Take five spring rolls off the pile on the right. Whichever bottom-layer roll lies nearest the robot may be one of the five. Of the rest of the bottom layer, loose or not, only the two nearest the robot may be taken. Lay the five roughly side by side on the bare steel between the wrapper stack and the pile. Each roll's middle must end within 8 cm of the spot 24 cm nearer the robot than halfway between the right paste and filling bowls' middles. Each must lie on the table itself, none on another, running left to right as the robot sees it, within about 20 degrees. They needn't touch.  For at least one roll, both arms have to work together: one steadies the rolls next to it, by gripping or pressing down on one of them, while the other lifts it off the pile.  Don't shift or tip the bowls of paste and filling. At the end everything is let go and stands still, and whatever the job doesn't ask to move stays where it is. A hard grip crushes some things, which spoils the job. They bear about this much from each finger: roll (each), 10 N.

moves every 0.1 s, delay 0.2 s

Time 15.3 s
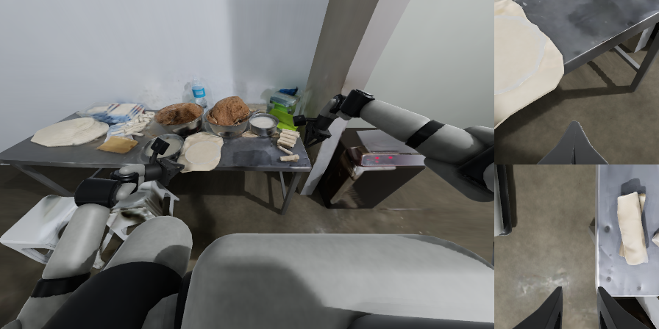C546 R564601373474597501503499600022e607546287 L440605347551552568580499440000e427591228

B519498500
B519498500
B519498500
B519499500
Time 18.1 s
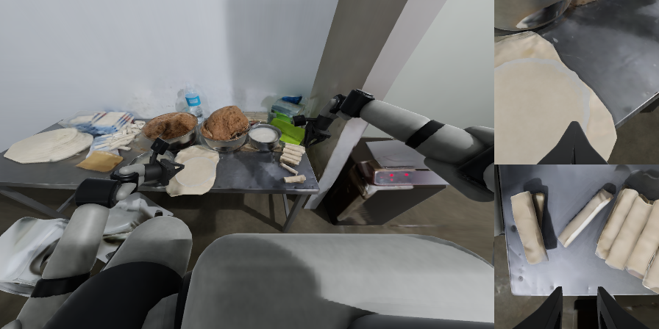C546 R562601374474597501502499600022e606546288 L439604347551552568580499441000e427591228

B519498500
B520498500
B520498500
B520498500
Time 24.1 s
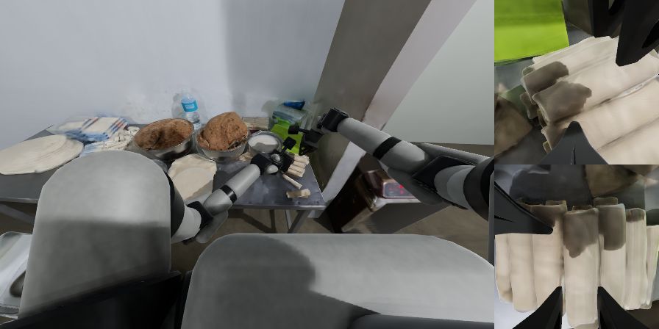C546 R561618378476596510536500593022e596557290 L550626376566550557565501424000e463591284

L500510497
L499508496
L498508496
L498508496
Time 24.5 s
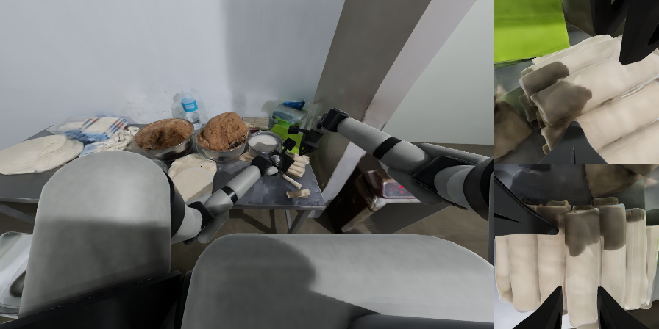C546 R561618378476596510536500593022e596557290 L551628377566549557565501424000e464592284

L498508496
L499507496
L499505496
L499504497
L499504497
L499503497
L499503497
L499504497
L499503497
L499503497
L499503498
L499502498
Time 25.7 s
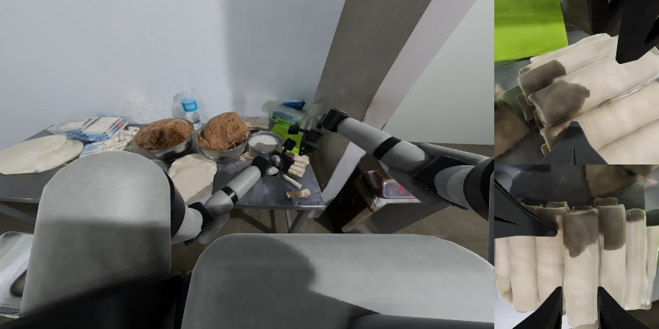C546 R561618378476596510536500593022e596557290 L551628377566549557565501424000e464592284

L498502499
R500508500 L498501499
R500517501501502500500
R499523500
R497522498 L499500499
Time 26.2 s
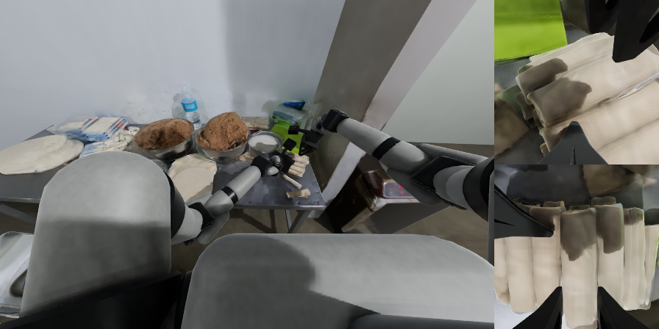C546 R561620379476596511538499593022e596557290 L551628376566549557565501424000e464592284

R498516500
R498511501 L499499500
R498508500
R498507499 L499498500
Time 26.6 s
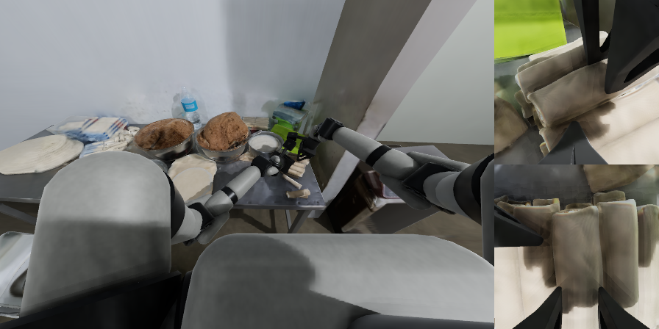C546 R561628379476596511539499592022e594561289 L551628376566549557565500424000e464592284

R499504500 L499498500
L500498501
L500498501
L500497501
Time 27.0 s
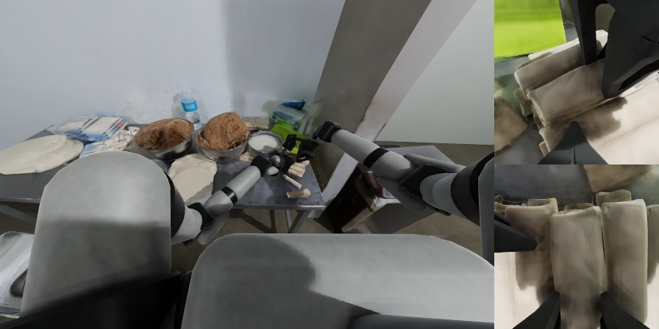C546 R561630379476596511539499592022e593563289 L551628376566550556565500424000e464592284

L500497501
L500497501
L500497501
L500497501
L500497501
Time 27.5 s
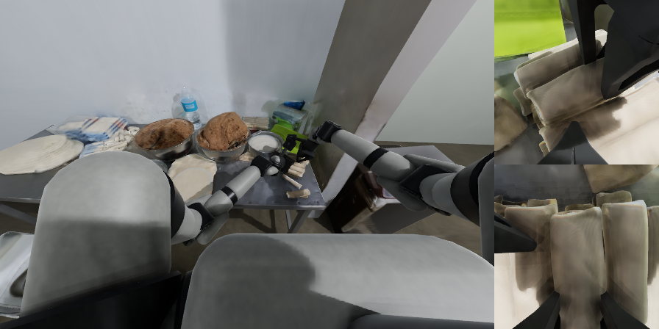C546 R561630379476596511538499592022e593563289 L551628376566550556565500424000e464592284

L500497501
L500497501
L500497501
L500497500
L500497500
L501498500
L501498501
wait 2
R500499500499500500495 L501499500
R500499500499500500495
R500492500
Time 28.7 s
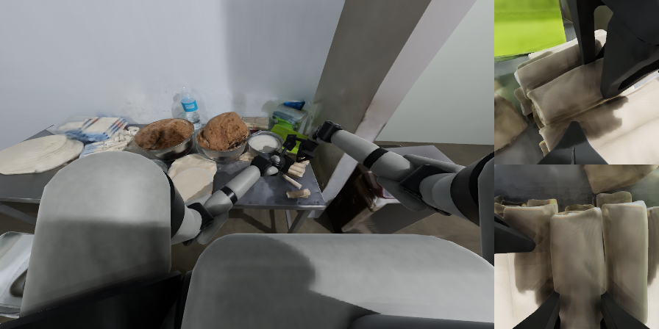C546 R561631379476596511538499592022e593563289 L551628376566550556565500424000e464592284

R500486500 L501499500
R500475500 L501500500
R500466500
R501469500
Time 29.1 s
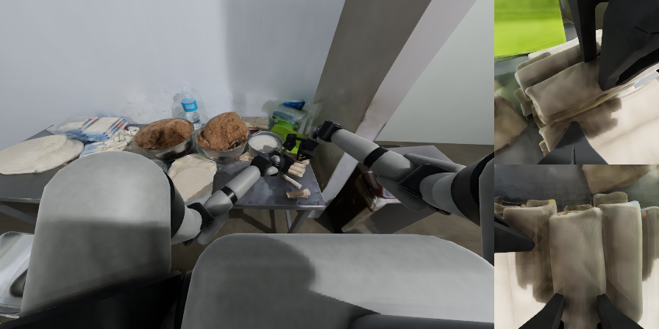C546 R561629379476596511539499592018e594562290 L551628376566550556565500424000e464592284

R500478498
R500490496
R499498496
R499499496
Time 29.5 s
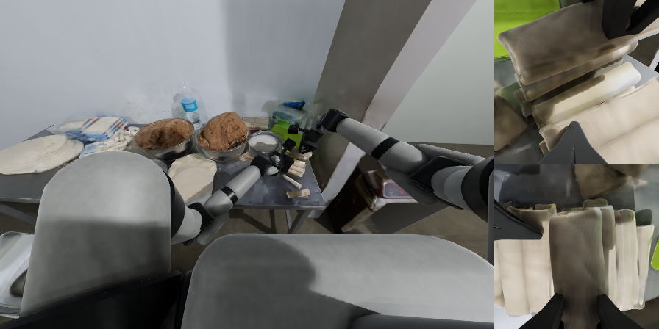C546 R561618380476596512539498592018e595557290 L551628376566550556565500424000e464592284

R498499496
R499499496
R499499497
R499498498
hold
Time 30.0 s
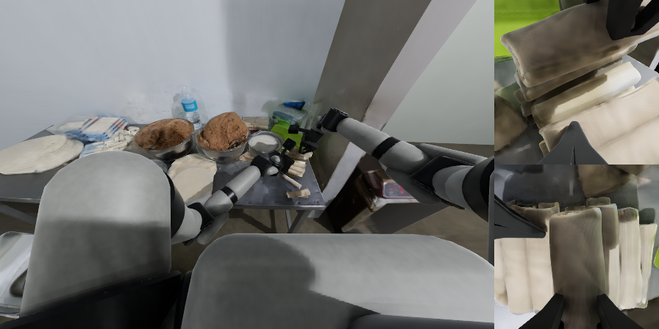C546 R561618379476596511539499592018e596557290 L551628376566550556565500424000e464592284

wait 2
L499499500
hold
L490490494
L480483488
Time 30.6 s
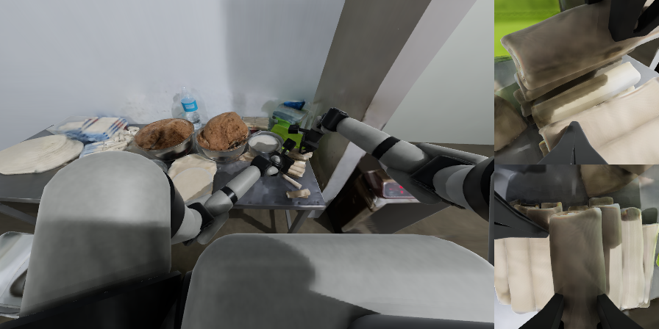C546 R561618379476596510539500592018e596557290 L551628376566550556565500424000e463592283

R488497498500497500500 L463480485
R475496496500495500500 L452480484
R460495494500492500500 L442482484
R449495493501491501500 L439483484
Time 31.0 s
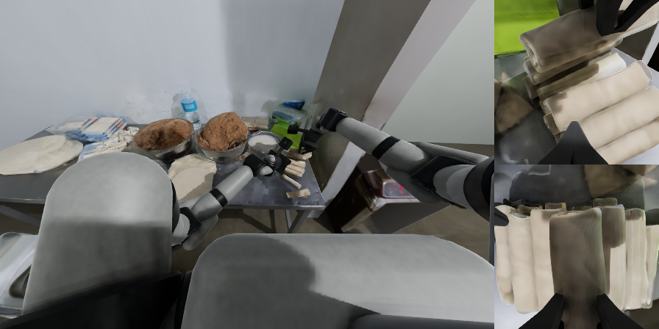C546 R559618378476597509537500593018e595557290 L543622370567550555563500423000e454592279

R440498491501489501500 L438487482499498500500
R439501490501489500500 L439488482499498501500
R438505489501489500500 L441489481499497501500
R438506490502488501500 L442489481499496500500
